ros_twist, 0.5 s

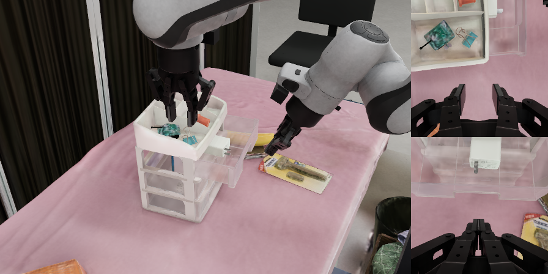R 390 -76 178, 46 8 -88, 20 -98 2, 1. L 524 82 310, 1 -2 -100, -100 -9 -1, 34. Camera 114 689 760, 42 -71 -57, -87 -50 -1

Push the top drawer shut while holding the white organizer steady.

right_twist: {linear: {x: -0.002, y: 0.000, z: -0.012}, angular: {x: 0.00, y: 0.02, z: 0.00}}
right_gripper: {position: 0.000}
left_twist: {linear: {x: 0.092, y: -0.077, z: -0.002}, angular: {x: 0.00, y: 0.00, z: 0.05}}
left_gripper: {position: 0.034}
